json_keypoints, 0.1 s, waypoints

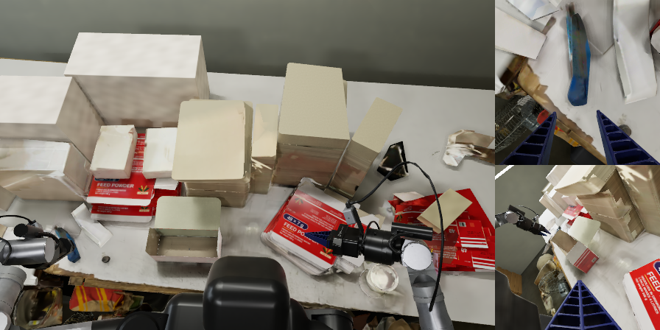R 280 -196 279, 28 91 -30, 65 -41 -65, 0. L 236 605 83, 21 18 -96, 64 -77 0, 52. Camera 9 -31 1242, 45 2 -89, 3 -100 0
{"right": {"points": [246.2, -306.0, 314.8, 273.1, -192.3, 285.6, 286.0, -200.4, 272.7]}, "left": {"points": [210.5, 583.4, 198.5, 258.7, 577.0, 83.1, 213.0, 632.4, 83.2]}}

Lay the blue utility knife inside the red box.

{"right": {"points": [245.9, -306.0, 314.6, 272.6, -192.3, 285.5, 285.5, -200.4, 272.6]}, "left": {"points": [225.7, 589.5, 158.2, 274.6, 582.8, 43.0, 228.7, 638.8, 43.0]}}
